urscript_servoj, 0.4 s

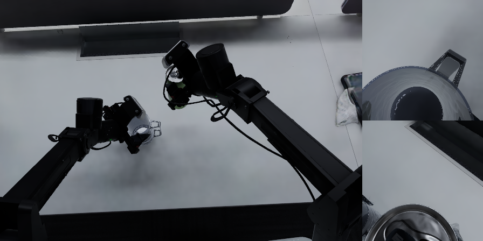R joints 33 112 104 -28 -11 -10, 469 23 222, 54 57 -62, 72 -69 0, 57. L joints -10 100 63 -17 33 38, 404 140 80, 37 -62 -69, -84 -54 3, 75. Camera 67 21 864, 40 -1 -91, -6 -100 -2
servoj([0.5803, 1.9504, 1.8069, -0.4967, -0.1894, -0.1695]) # right
rq_move(89) # right
servoj([-0.1806, 1.7457, 1.1019, -0.2937, 0.5754, 0.6621]) # left
rq_move(38) # left

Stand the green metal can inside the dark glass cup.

servoj([0.5807, 1.9458, 1.8222, -0.4883, -0.2044, -0.1681]) # right
rq_move(208) # right
servoj([-0.1858, 1.7629, 1.0854, -0.2536, 0.5499, 0.6541]) # left
rq_move(139) # left
